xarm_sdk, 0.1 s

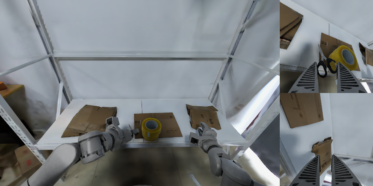R 542 -380 98, 89 -27 -36, 35 -10 93, 37. L 483 62 111, 67 -34 -66, 4 -87 49, 64. Base. Camera 42 25 673, 84 -1 -54, -1 -100 1
right.set_servo_cartesian([542.4, -379.8, 98.5, 111.4, 0.0, 73.3])
right.set_gripper_position(262)
left.set_servo_cartesian([482.8, 62.5, 110.7, 143.4, -34.5, 25.4])
left.set_gripper_position(453)
base.move(0.0, 0.0, 0.0)

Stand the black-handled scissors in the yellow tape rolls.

right.set_servo_cartesian([542.2, -379.9, 98.2, 111.4, -0.1, 73.3])
right.set_gripper_position(268)
left.set_servo_cartesian([483.4, 60.6, 122.3, 138.2, -29.5, 32.6])
left.set_gripper_position(164)
